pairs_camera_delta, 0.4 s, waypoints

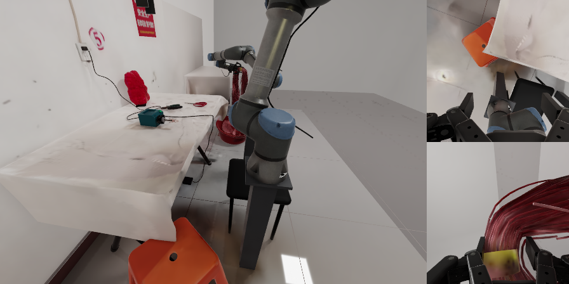R 343 -858 1968, 97 17 19, -25 76 60, 53. L -141 -280 355, 1 86 52, -15 -51 85, 86. Camera 1159, 0 -86 -52

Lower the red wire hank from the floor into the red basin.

R: position x=-48 y=+155 z=+19 rotation rx=+1.7 ry=+1.6 rz=-2.4 grip=-37 | L: grip=+1
